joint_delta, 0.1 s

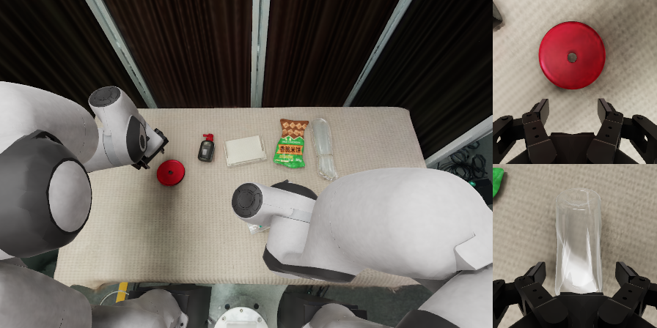R joints -8 4 39 -160 -51 151 96, 306 -91 55, 15 -30 -94, -88 -47 1, 85. L joints 1 15 9 -142 -6 156 92, 464 336 59, 0 -1 -100, -85 53 0, 60. Camera 113 -7 876, 39 4 -92, 7 -100 -1

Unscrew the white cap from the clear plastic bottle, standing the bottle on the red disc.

R501560468522387497580460 L506528491504488526509501
